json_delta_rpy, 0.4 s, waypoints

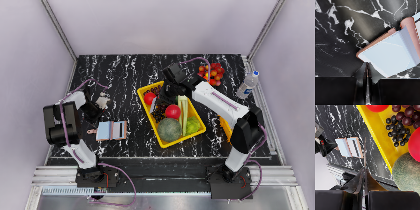R 296 23 195, 34 47 -82, -17 -82 -54, 0. L 253 351 19, 2 -19 -98, -52 -84 15, 0. Camera -172 14 963, 50 1 -86, 0 -100 -1

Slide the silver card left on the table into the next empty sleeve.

{"right": {"position": {"x": -23.3, "y": 115.5, "z": -50.9}, "rotation": {"roll": 8.9, "pitch": -1.8, "yaw": 10.6}}, "left": {"position": {"x": 0.4, "y": 0.0, "z": -5.5}, "rotation": {"roll": -0.2, "pitch": 0.5, "yaw": -0.1}}}
